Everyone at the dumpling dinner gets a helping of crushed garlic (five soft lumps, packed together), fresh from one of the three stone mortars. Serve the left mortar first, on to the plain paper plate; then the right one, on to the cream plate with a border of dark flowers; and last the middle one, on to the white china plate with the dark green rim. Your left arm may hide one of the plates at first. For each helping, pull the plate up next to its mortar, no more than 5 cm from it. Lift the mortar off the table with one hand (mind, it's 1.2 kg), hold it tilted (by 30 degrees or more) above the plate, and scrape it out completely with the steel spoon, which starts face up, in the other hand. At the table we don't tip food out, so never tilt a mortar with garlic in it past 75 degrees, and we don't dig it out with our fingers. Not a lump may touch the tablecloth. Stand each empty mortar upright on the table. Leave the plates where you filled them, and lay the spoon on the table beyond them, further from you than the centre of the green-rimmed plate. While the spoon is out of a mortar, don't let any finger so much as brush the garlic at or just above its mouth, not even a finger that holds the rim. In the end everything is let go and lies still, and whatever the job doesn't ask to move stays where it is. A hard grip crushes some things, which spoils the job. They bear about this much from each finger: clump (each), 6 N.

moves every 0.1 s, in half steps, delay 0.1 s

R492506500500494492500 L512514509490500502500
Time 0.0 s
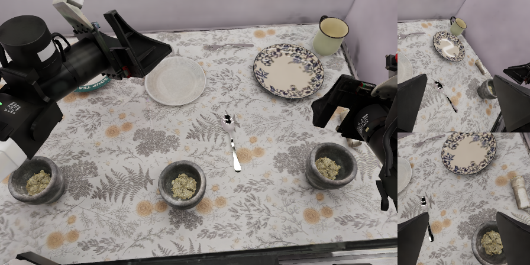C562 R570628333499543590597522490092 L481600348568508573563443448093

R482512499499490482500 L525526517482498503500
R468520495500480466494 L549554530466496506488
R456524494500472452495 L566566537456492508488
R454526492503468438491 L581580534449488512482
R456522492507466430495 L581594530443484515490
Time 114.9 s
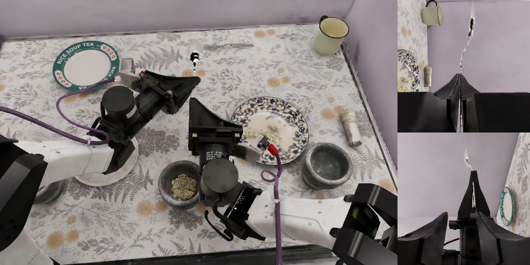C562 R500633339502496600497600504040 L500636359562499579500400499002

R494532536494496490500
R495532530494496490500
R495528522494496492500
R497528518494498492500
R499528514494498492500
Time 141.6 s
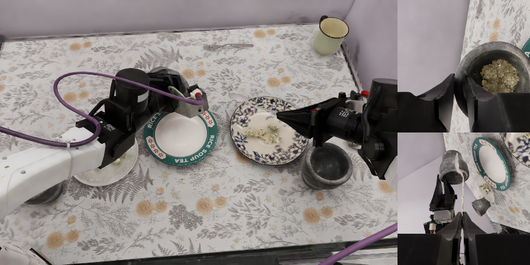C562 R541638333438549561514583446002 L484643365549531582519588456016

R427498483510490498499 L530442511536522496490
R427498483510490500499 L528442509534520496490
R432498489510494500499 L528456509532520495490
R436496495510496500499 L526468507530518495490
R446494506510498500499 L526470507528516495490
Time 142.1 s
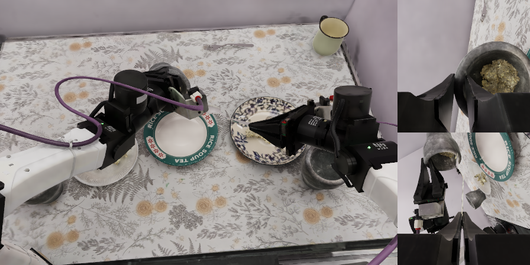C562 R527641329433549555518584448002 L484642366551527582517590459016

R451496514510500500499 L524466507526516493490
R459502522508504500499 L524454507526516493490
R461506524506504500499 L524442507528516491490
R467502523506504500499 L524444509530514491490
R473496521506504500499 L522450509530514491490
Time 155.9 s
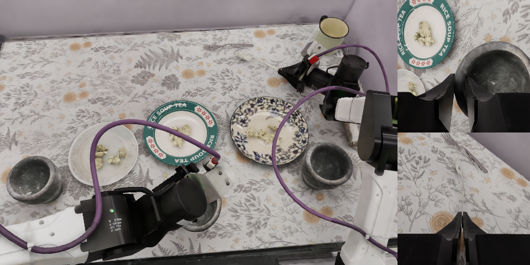C562 R560677397423511563560478577002 L496654302542563565559536428016

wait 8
R500504500 L500504502
R500506500 L500512502498500498490
R500508500 L498522506496500496490
R500510500 L496532508492500494490
R500510500498500500514 L493542512486500489490
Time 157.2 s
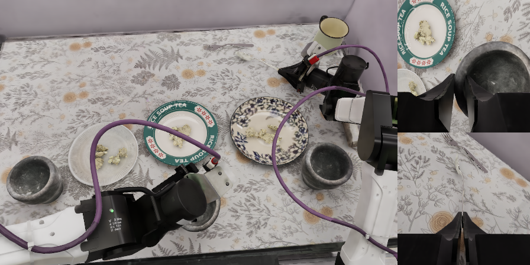C562 R560677397423511563560477577002 L495655303540564566560536428016

R500510498498500500513 L493546512481502483490
R500508498498500500512 L499542512475506477490
L503536512473508469490
R504492498 L502538506467512467490
R506488496 L498544500463514468490
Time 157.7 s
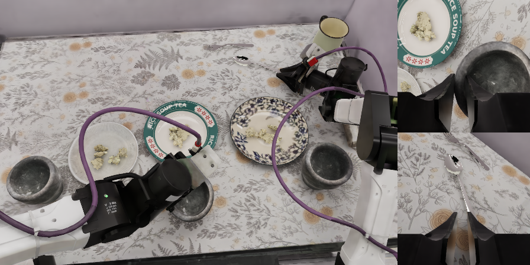C562 R560679397423512563560478577014 L491661311544565561567521429016

R510478492500500500510 L496546490461516470490
R515466487500500500510 L499546484461518472490
R517444485502500500513 L501544474465518476490
R519416485504498500507 L503544468467520478490
R519382487510498498509 L508538462473518485490
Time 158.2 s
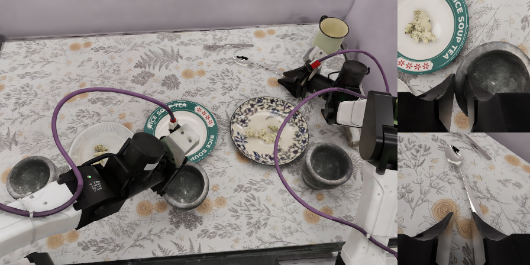C562 R564679395424514564561483577029 L488664316553565554569504428016

R517362487512496499506 L510536460476518489490
R515362483510498498508 L512532456478516493490
R515374479504498500505 L512532456480516493490
R513386473492506504506 L512532456480516493525
R513394469482512505500 L512532456480516493525
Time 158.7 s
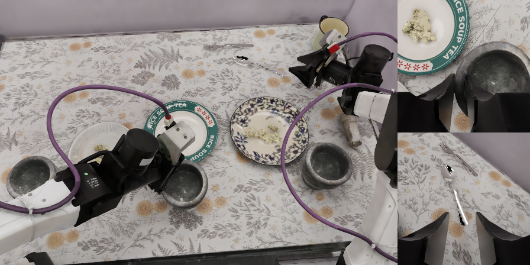C562 R568660392425513565562481576038 L489663316556562554569502427027

R514400461470524509500 L510524456480516495523
R518404455459536512500 L494534450474514505500
R521416441449544514500 L482530451473512515500
R523428431443550513500 L478512455473510517500
R524442415441554513500 L474484461475508519500
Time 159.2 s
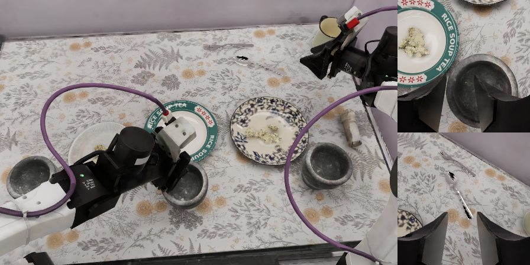C562 R571646385435524573574498567039 L492657316563557553566497425040

R524454403439556513500 L474464463475506519500
R523464385439558511500 L451468474471498521500
R522468375439558511500 L429484481467490525500
R520476361442558507500 L394512495461476526500
R519480353442558507500 L372530504455466526500
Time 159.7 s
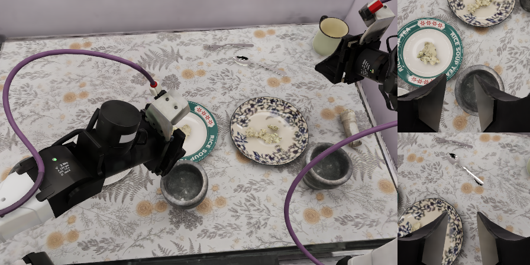C562 R575637366458546578591519537039 L488638320561554558571496429040

R519490343444558503500 L354542505451458524500
R517496337446558502500 L346546503449454520500
R518502331448556500500 L344544489449452514500
R518504331450554498500 L347542477450452510500
R517508337454550496500 L349536463448450506500
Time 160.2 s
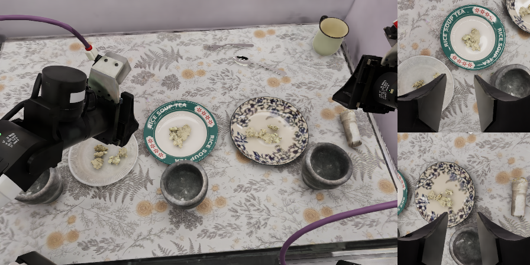C562 R579633339482568571597525500039 L460634332536562570591491461040

R515512343458546496500 L354534453448450502500
R512514366464538494500 L357534438446448496500
R509512390470532495500 L361536424446446492500
R507508430480522495500 L376534408447448488500
R504508458488514497500 L392532401449450486500
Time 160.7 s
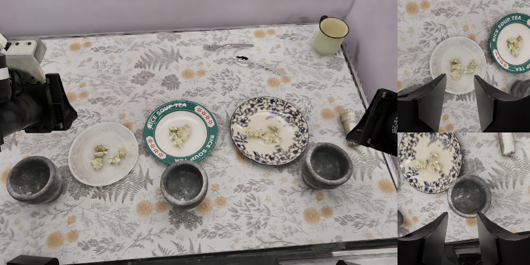C562 R581634316497581559595521476039 L428630331508568573599485503040

R501504478494508498500 L424536403451460484500
R499500488498506498500 L450540406455470482500
R498496492 L486546421457486482500
R498494494 L509548434461496484500
R498494494 L522546447465504486500
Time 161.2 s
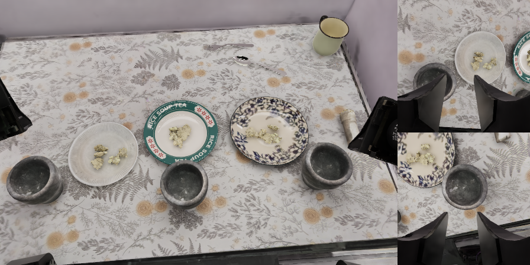C562 R581635314499583556594519473039 L413628324494572569595482527040

R498496496 L526546451467506486500
L524544453469506487500
L524544453469506487500
L520542457468506489500
L518538461472504491500
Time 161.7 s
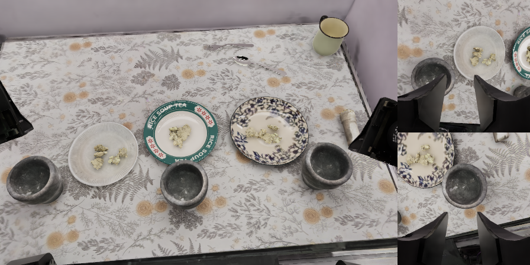C562 R581635313500582557594519472039 L415631322497576564594481527040

L512530466476504493500
L507520470484502497500
L505512478488500497500
L503508486494500500500
L500504492
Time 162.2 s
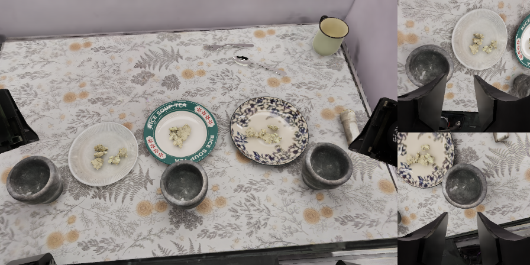C562 R581635313500582557594519472039 L416634318500582558594480528040

hold
hold
hold
hold
hold
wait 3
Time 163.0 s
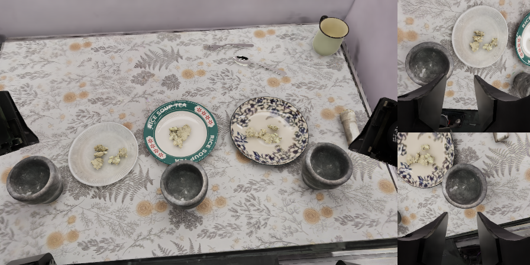C562 R581635313500582557594519472039 L417633318500582558594480528040

L498502502
L498502502
L498502502
L498502502
hold
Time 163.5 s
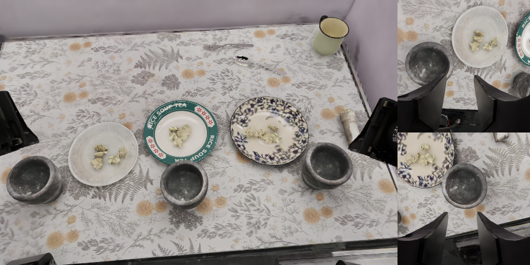C562 R581635314500582557594519472039 L417633318500582558594480528040

hold
hold
hold
hold
hold
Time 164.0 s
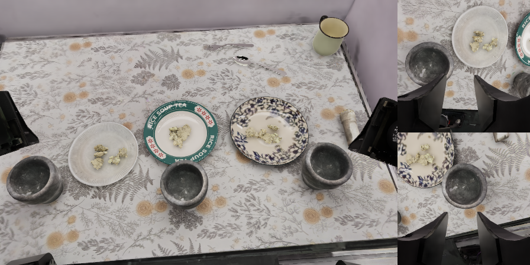C562 R581635314500582557594519472039 L417633318500582558594480528040

done
